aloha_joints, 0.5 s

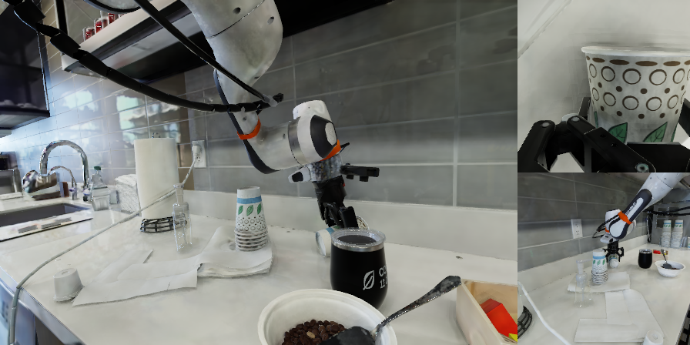R joints -11 34 11 -102 -24 143 -129, 697 -24 28, 16 -13 -98, -58 -82 2, 78. Camera 130 -317 268, 70 71 -9, 71 -71 -6
[-0.185, 0.601, 0.197, -1.781, -0.415, 2.494, -2.248, 0.93]

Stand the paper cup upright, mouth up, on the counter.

[-0.146, 0.592, 0.137, -1.832, -0.508, 2.626, -2.175, 0.93]
